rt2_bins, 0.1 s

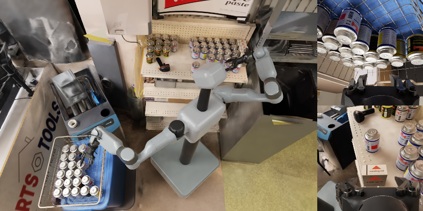R 181 -477 136, 58 34 -74, 51 -86 0, 89. L 303 833 -101, -25 77 -59, -96 -29 1, 56. Camera -381 694 1503, 39 -33 -86, -65 -76 0

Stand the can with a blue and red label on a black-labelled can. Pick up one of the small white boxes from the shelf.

0 128 128 128 128 128 128 0 126 132 127 131 134 130 95
